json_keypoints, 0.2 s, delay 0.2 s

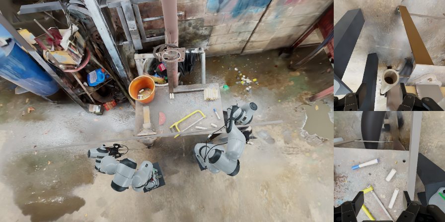R 211 -616 290, 7 19 -98, -97 25 -3, 70. L 297 459 145, -7 -58 -81, 99 -17 4, 60. Camera 4 -6 1889, 29 -5 -96, -34 -94 -6
{"right": {"points": [201.9, -638.1, 408.0, 254.3, -626.9, 291.6, 167.4, -604.5, 289.2]}, "left": {"points": [304.5, 528.6, 243.0, 335.9, 452.6, 146.9, 257.3, 465.7, 143.9]}}

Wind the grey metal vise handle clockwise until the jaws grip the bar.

{"right": {"points": [201.9, -638.0, 407.9, 254.3, -626.7, 291.6, 167.5, -604.4, 289.2]}, "left": {"points": [327.7, 586.2, 216.1, 350.8, 483.9, 145.2, 271.2, 495.4, 148.5]}}
